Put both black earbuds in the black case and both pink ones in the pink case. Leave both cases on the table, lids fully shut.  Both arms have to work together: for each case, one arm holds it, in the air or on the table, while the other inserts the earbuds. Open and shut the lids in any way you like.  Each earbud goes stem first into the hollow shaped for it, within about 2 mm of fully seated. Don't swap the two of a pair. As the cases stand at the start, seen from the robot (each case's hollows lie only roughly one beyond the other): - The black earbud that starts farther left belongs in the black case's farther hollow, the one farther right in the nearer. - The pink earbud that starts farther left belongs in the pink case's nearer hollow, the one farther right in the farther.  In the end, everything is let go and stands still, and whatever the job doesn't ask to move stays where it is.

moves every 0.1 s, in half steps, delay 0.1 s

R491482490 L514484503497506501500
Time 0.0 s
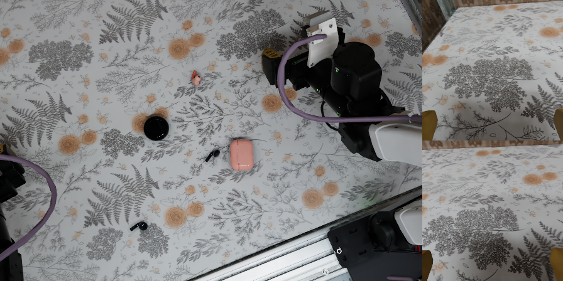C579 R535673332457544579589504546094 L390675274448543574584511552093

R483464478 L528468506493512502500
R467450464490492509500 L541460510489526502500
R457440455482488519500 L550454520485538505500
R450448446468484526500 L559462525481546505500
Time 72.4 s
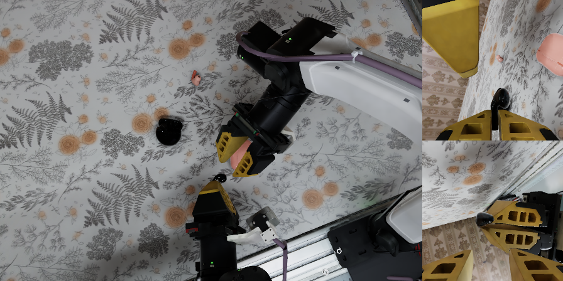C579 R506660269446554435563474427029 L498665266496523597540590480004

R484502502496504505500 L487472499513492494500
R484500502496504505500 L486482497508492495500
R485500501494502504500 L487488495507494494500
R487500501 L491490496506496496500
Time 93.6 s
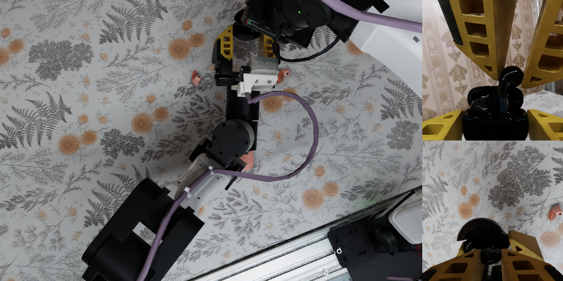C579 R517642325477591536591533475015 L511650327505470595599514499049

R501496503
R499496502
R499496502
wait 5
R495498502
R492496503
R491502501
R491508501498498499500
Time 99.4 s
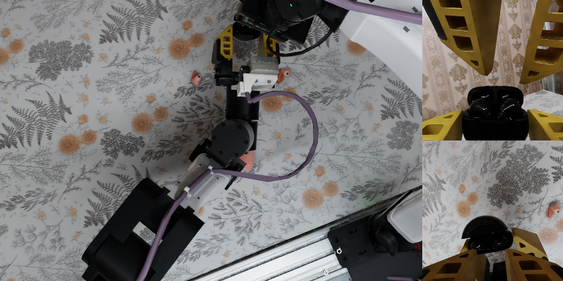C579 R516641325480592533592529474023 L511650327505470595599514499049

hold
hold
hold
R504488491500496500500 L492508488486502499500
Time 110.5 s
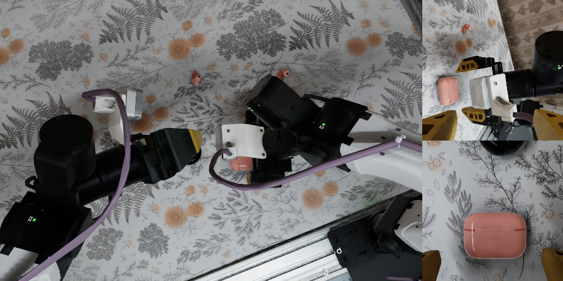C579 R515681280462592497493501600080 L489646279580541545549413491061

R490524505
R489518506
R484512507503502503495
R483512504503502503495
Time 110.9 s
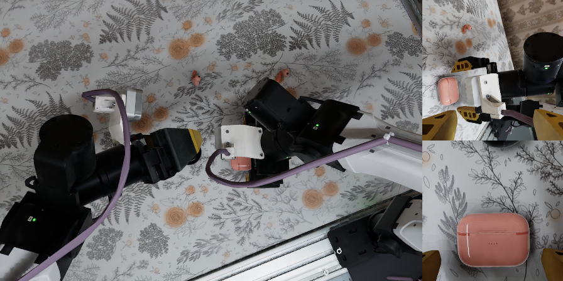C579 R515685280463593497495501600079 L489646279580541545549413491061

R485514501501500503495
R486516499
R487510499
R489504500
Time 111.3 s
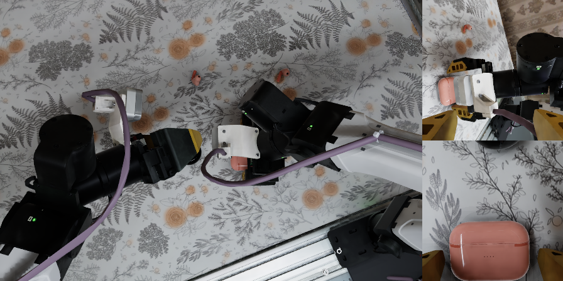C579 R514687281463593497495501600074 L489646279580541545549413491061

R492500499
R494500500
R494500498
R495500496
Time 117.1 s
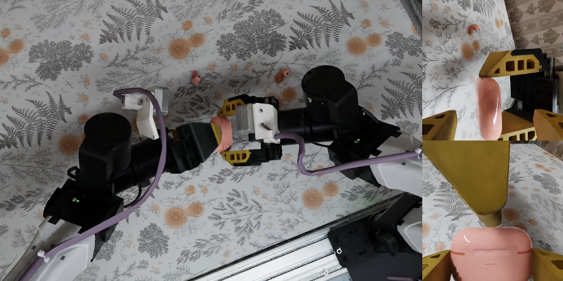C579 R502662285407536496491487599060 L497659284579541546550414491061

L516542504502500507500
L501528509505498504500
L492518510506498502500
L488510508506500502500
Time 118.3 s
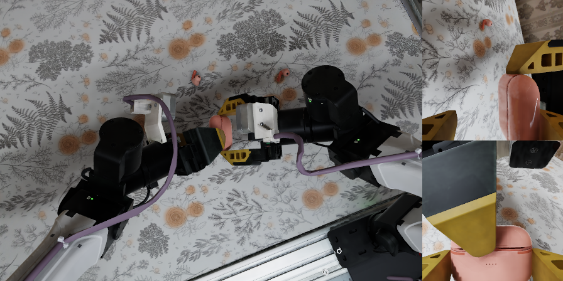C579 R502662285407536497492487599060 L498667284578543546552415491061

L470508499
L467508498
L465508497
L455500495
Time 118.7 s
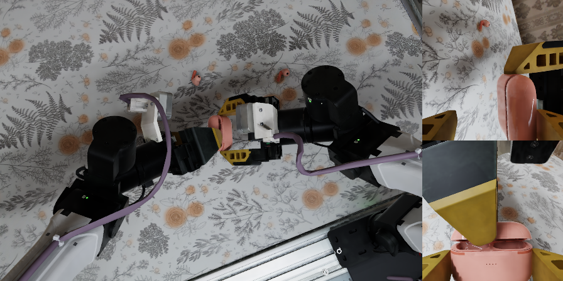C579 R502663285407537497492487599060 L497666285580541544550414489061

R498496499 L445492492498496506500
R498496499 L450494491498496506500
R497496497 L463498490495498507500
R498496499 L485496488
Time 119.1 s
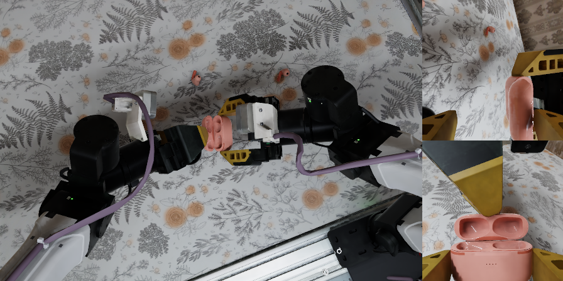C579 R502663285407537497492487599060 L490666285578542547551415492061

R498496499 L494490489
L495486492
L494482493
L495482496
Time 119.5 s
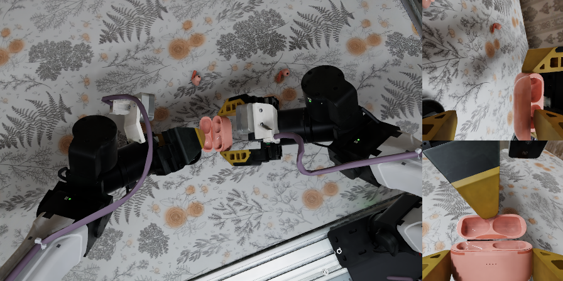C579 R502662285407536497491487599060 L490667284577544546553415493061

L496486499
L500490500
L502494501
L504492501
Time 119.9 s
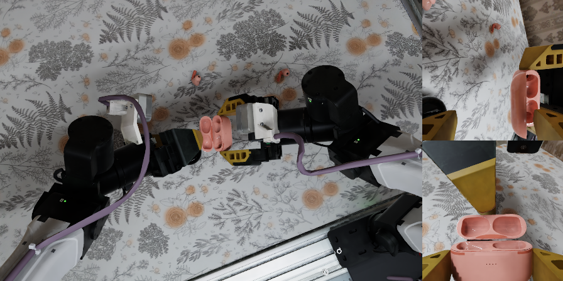C579 R502662285407536497491487599060 L489666283577545545554416492061

L503492503
L503492503
L502492505
L502492505
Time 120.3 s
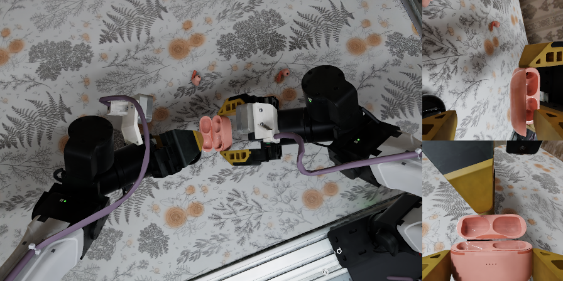C579 R502662285407536497491487599060 L489666283578544545553416492061

L500494504
L501496503
hold
hold
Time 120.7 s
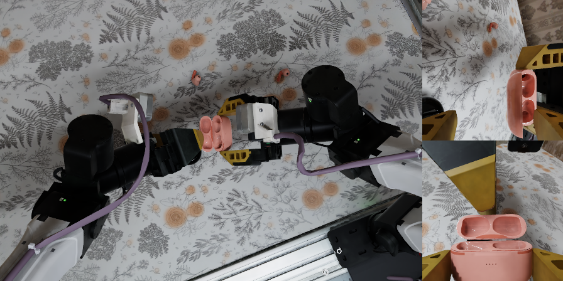C579 R502662285407536497491487599060 L489665284578544545553416491061

R486506508496510494500 L488488498
R473510515492520488500 L476476495
R451522528486532480500 L455460484
R438538538480542475500 L441454475
R455550538480540475500 L454468474
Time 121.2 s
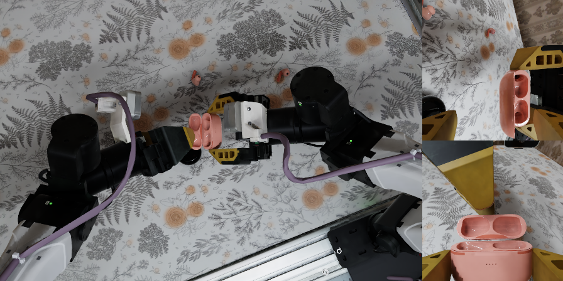C579 R494660286408538502496487599060 L483658283577542548552415490061

R459560544479542472500 L461482463495506502495
R455562549479542472500 L462496453493506502495
R447560548480540473500 L457500451490506503490
R446566545480540473500 L460506448491504501490
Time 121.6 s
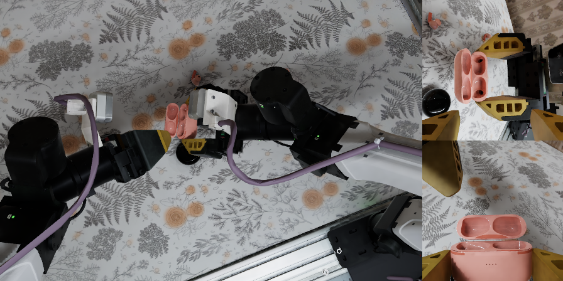C579 R486663291411545510508493599060 L476652281577541549552416488054

R448574544479542470500 L470522443489506502490
R449576542481540471500 L477530444487506501490
R451580543480542469500 L486538454485506501493
R457582539480542469500 L495538464485506501500
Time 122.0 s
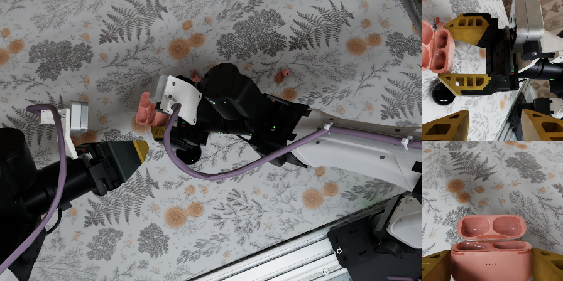C579 R472669297418554520523498597060 L470649276577540550553416487038

R464582537482542469500 L503538471485506501500
R489574524484532475500 L503536475487504499500
R499576519486528475500 L502534477487504499500
R504574517488526476500 L502532479487502499500
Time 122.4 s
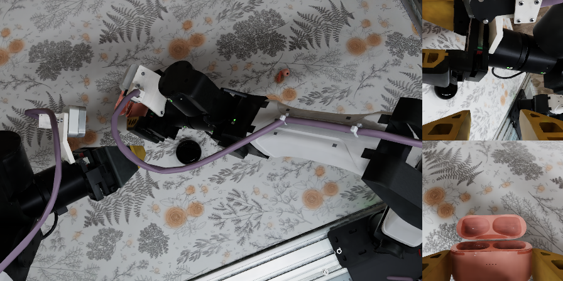C579 R465673301424560525533502594060 L470650275577541548553416487038

R495574518490524477500 L502526484489502500500
R498570512491520479500 L502518490494500500500
R502566507491518479500 L501510496
R510560506492516482500 L501506498
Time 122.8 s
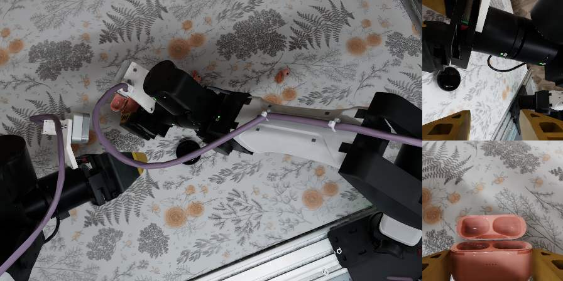C579 R462676303428564528539503592060 L470653272578543546553416490038

R511558504494514483500
R512562502495512485500
R510564502497510486500
R510566502497510486500
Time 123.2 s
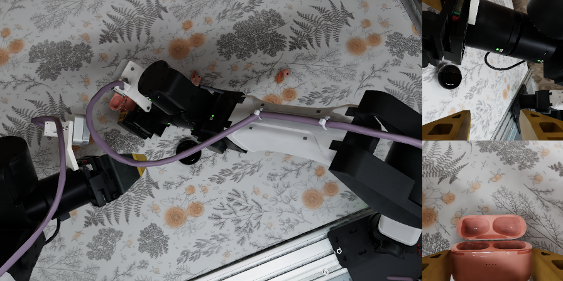C579 R461679304430566529542504591060 L470654272578543546553415491038

R507558503498508489500
R507546505499508491500
R505538504499508491500
R505534504500508494500
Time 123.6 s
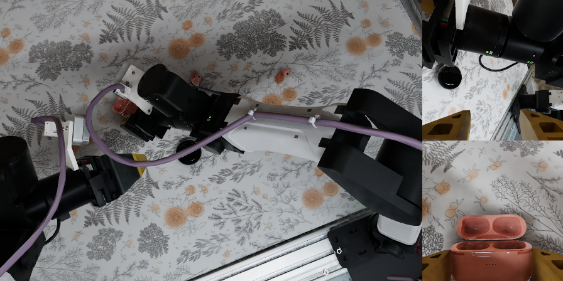C579 R462682304432568528542504591060 L470654272578543546553415491038

R505534504500508494500
R507536505499508491500
R507532503499508491500
R506520502500506494500
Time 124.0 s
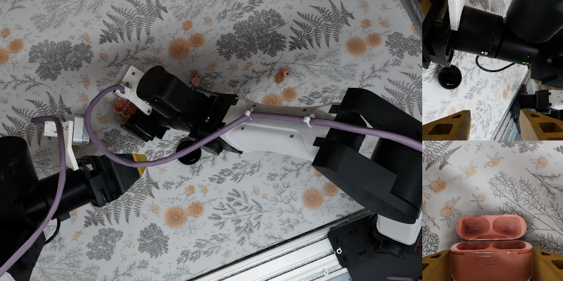C579 R462686304434569530544503590060 L470654272578543546553415490038

R504506501
hold
hold
hold
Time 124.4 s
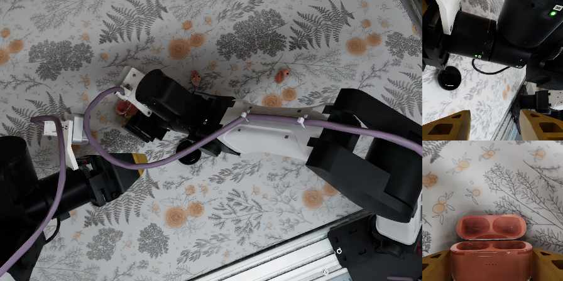C579 R462686304435570531546502589060 L470653272578543546553416490038

hold
hold
R501502498498498499517
R501502498498498499517
R501502498498498499511
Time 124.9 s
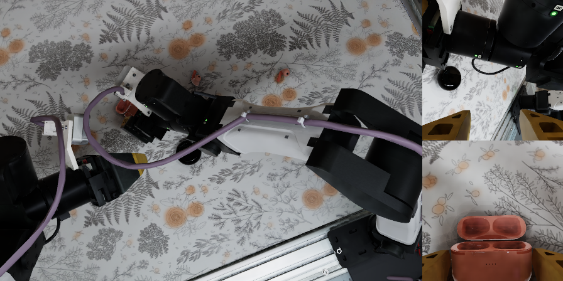C579 R462686304435569532546502589070 L470653272578543546552415490038

R503504497
R503504497
R503504497
R516472491
R529440486
R535422488492506499500
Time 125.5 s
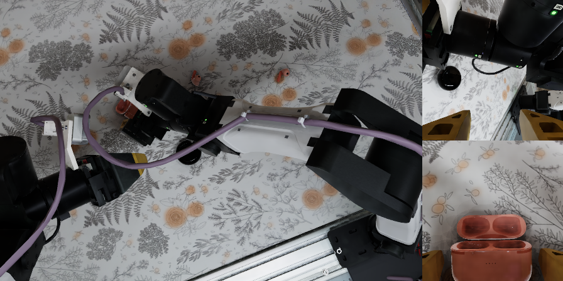C579 R463687304437572531546502589076 L470653272578543546552415490038

R533406493487514501500
R532420500477524498500
R532442506470532495500
R539456511465536491500
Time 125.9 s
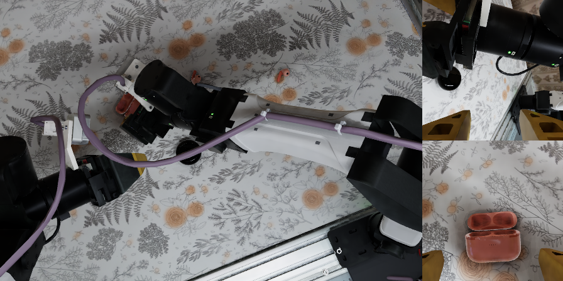C579 R465675303440574530552508585076 L470653272578543546552415490038

R547462516463538490500
R553462523461540489500
R553466523461540491500
R555474519459540490500
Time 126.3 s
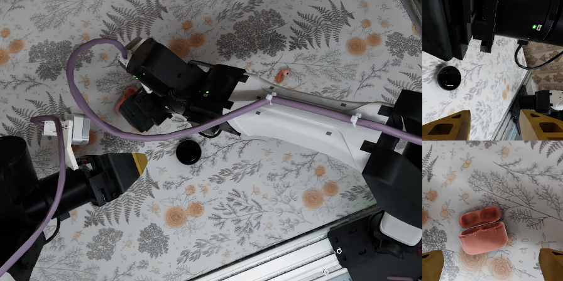C579 R470671307449581528568518571076 L470653272578543546552415490038

R556484515457538490500
R556496515456538487495
R554508515456536487495
R555524513453536484490
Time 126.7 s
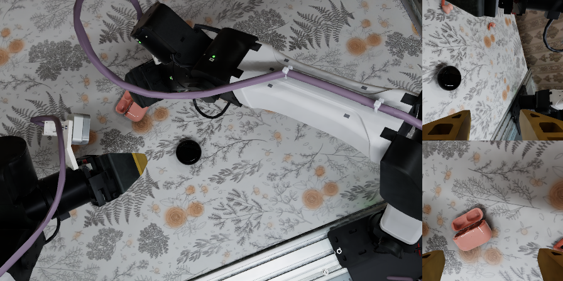C579 R475665313455586523580527554072 L470653272578543546552415490038

R558534510451536483490
R557534509451536483490
R557530509452536486490
R551530507452536486490
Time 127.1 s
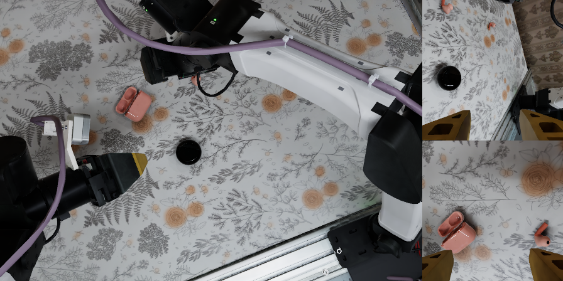C579 R481668318462591515588531535058 L470653272578543546552415490038

R550532504452536486490
R547536501452536486490
R546540498450536485490
R543542495450538485490
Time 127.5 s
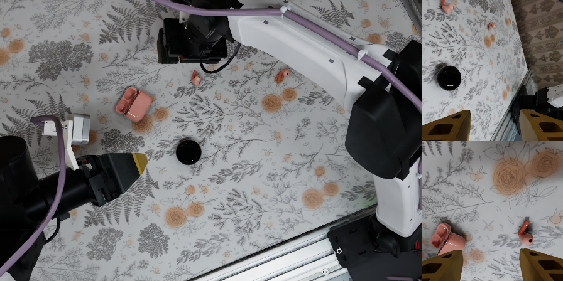C579 R486672323468595503594531511041 L470653272578543546552415490038

R540544492450538485490
R536544484450536485490
R532540478454532486490
R528534477458528488492
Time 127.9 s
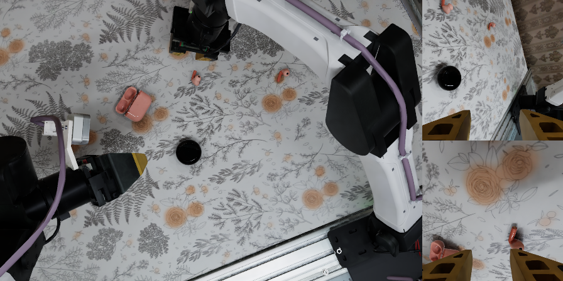C579 R488677326472596492596528489026 L470653272578543546552415490038

R525528473466520489500
R520524476473516492500
R520526476477512493500
R518528477479510492500
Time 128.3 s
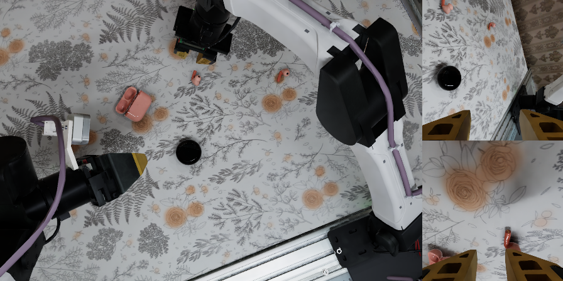C579 R489680326472595487595525479022 L470653272578543546552415490038

R519530478479508492500
R521530480481506493500
R521522480483506493500
R520516482485504494500
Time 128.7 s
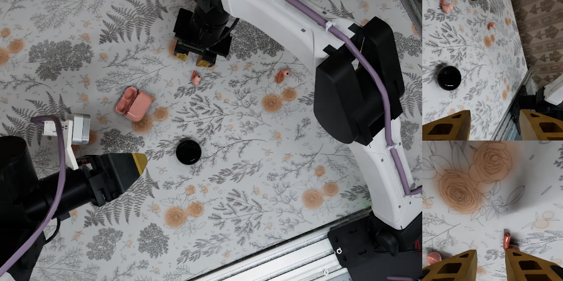C579 R489682325473595485594524477022 L470653272578543546552415490038

R518516481485504494500
R518516481485504494500
R518516481485504494500
R518516481486504492500
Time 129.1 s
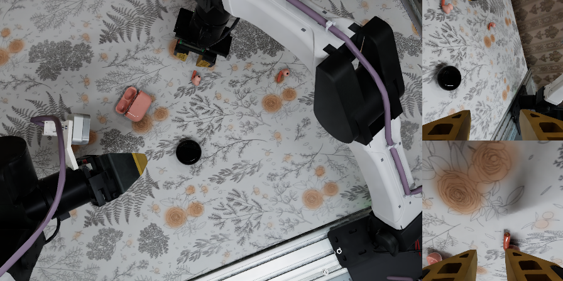C579 R489682325472595484594524476022 L470653272578543546552415490038

R517514483490502494500
R512508485491500495500
R508504490
R505502493
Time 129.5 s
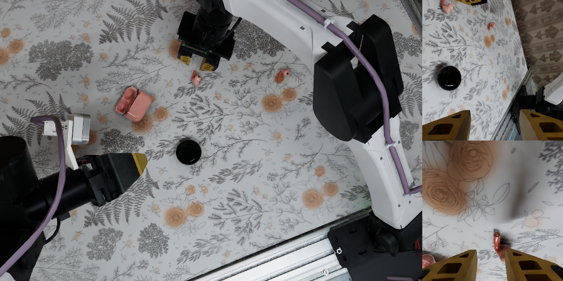C579 R491683323475594479594520474022 L470653272578543546552415490038

hold
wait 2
R501510509
R501518513
R501516513
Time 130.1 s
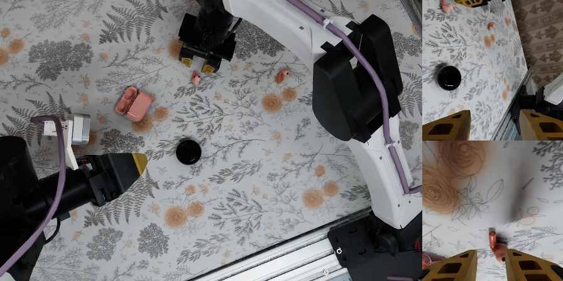C579 R492685323476594478595518473022 L470653272578543546552415490038

R498516512
R491510512505496504500
R489510511505494504500
R489510511505494504500
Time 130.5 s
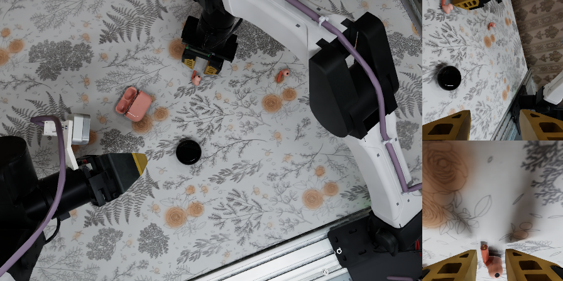C579 R493687323477594476595516472022 L470653272578543546552415490038

R487508506507494505500
R484502502508494507500
R482502497509494505500
R485502501509496505500
